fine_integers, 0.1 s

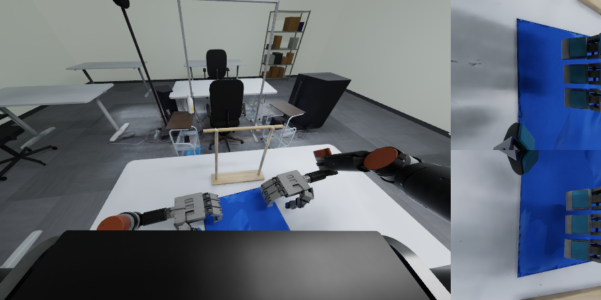R 393 -283 62, -2 5 -100, -32 -95 -4, 53, tips -100 -59 140, -110 -127 142, -83 -143 138, -56 -158 135. L 297 87 62, 1 -5 -100, 71 -70 5, 55, tips -101 60 139, -108 130 141, -80 144 139, -50 154 133. Base. Head 0 43. Camera 122 -2 707, 72 0 -70, 0 -100 0
39332,-28296,6219,-30549,4942,405,5339,-9957,-5885,14011,-11004,-12716,14174,-8304,-14304,13844,-5576,-15826,13508,29736,8671,6188,28482,11896,-121,5476,-10051,5992,13891,-10839,13004,14093,-8001,14375,13862,-4989,15359,13280,0,0,0,0,7500

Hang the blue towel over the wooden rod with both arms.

38981,-28311,5717,-30541,4932,408,4342,-9941,-6087,13896,-10616,-12152,13989,-8023,-13863,13696,-5327,-15400,13356,29425,8585,5675,28484,11900,-125,4090,-10010,6288,13732,-10229,12037,13761,-7600,13685,13616,-4550,14529,12887,-25,3,-5,-3,7470
